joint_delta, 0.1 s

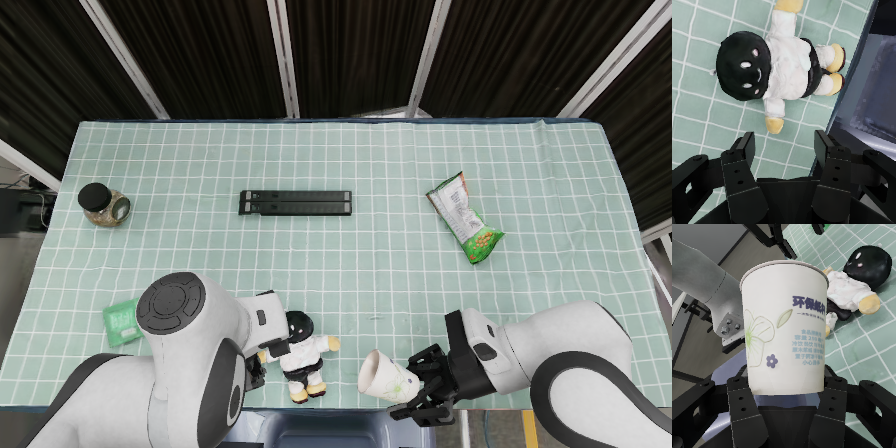R joints 60 -60 -97 -170 -17 126 -105, 213 -117 150, -32 81 -50, 75 -10 -65, 48. L joints 9 -27 -37 -169 -33 138 27, 271 128 131, -10 -6 -99, -93 -34 12, 53. Camera 239 -25 839, 37 2 -93, 3 -100 -1

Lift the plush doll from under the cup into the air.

R492514517496497496514501 L477498486461480571532499
